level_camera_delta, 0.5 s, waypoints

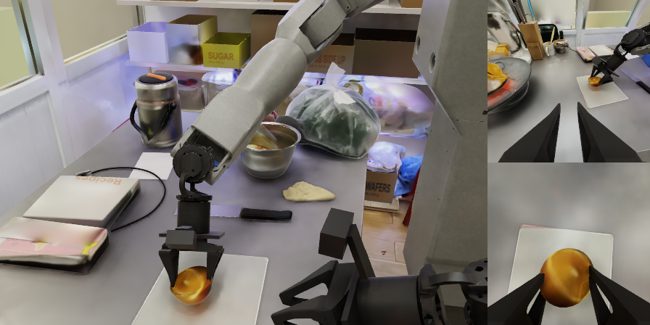R -93 536 541, -3 84 -54, -100 2 9, 56. L 45 364 330, -84 41 36, 40 0 92, 27. Camera 580, 0 48 88, 100 1 0

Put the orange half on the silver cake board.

R491498497502497502496 L500500500500499500501
